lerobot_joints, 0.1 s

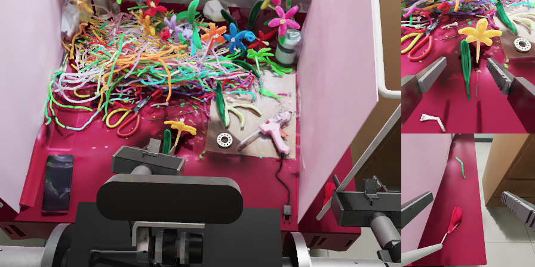R joints 65 -69 -68 -138 28 64 2, 315 -408 133, 78 -1 -62, 0 -100 2, 92. L joints -73 -114 152 -111 55 81 -29, 408 83 90, 71 -13 -69, -19 -98 -1, 57. Camera -122 -40 1166, 47 2 -88, 4 -100 0
{"right_j1.pos": 64.6, "right_j2.pos": -68.8, "right_j3.pos": -68.1, "right_j4.pos": -137.6, "right_j5.pos": 28.3, "right_j6.pos": 64.4, "right_j7.pos": 1.8, "right_grip.pos": 100, "left_j1.pos": -72.8, "left_j2.pos": -113.8, "left_j3.pos": 151.8, "left_j4.pos": -111.0, "left_j5.pos": 55.0, "left_j6.pos": 80.6, "left_j7.pos": -29.0, "left_grip.pos": 62}

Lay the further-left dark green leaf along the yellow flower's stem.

{"done": true}
